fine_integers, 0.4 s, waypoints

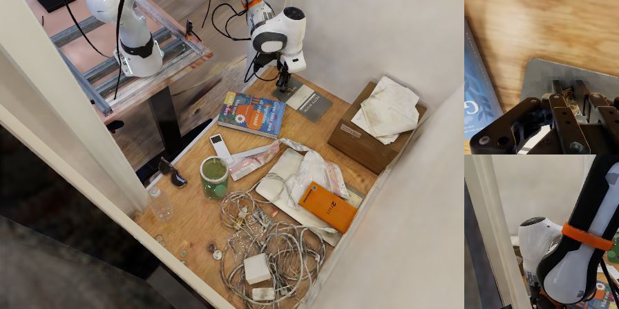R 457 361 18, 7 3 -100, -35 94 0, 20. Camera 917 -361 997, -34 32 -88, 67 74 2
45725,36053,1819,-5433,30180,238,2003

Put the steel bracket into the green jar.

45402,34873,6289,-4754,30365,174,25
